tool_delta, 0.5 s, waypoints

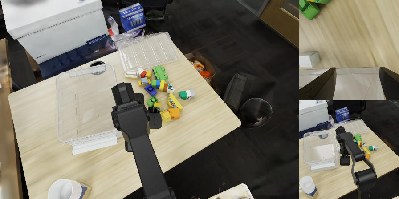R -51 603 227, -1 94 33, 3 33 -94, 41. Camera 749, 0 88 47, 100 0 0

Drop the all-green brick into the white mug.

R534403565478528437502
